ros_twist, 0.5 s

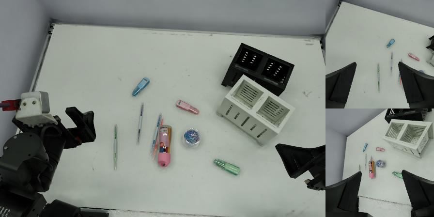R 181 -238 295, 90 28 -35, 1 -80 -60, 89. L 240 280 270, 95 2 -31, 10 -97 24, 89. Camera 20 51 845, 41 2 -91, 6 -100 1

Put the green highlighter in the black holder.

right_twist: {linear: {x: 0.037, y: 0.031, z: -0.234}, angular: {x: 0.96, y: 1.10, z: -0.63}}
right_gripper: {position: 0.078}
left_twist: {linear: {x: 0.000, y: 0.000, z: 0.000}, angular: {x: 0.00, y: 0.00, z: 0.00}}
left_gripper: {position: 0.089}
